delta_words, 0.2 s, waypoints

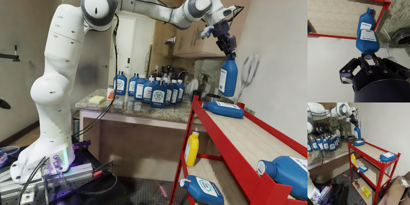R 373 -74 778, 63 77 3, -5 1 100, 36. Camera 342, 4 27 96, 99 -15 0

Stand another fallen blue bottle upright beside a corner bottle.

R right 4 up 11 away 5 ccw 1 tipright 2 close 36
